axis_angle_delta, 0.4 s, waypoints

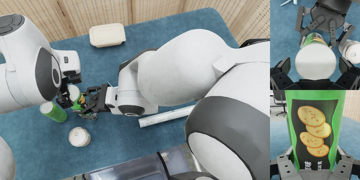R 436 187 101, 26 94 -23, 96 -27 0, 63. L 438 187 206, -1 0 -100, -100 -8 1, 83. Camera 165 -6 776, 39 -6 -92, -18 -98 -1

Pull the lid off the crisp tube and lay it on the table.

right position: -0.2 -0.1 -0.3; rotation: -0.12 -0.28 0.95 0.6; gripper: 2.3
left position: -0.1 0.1 -0.1; rotation: 0.06 -0.87 0.49 0.3; gripper: 2.6
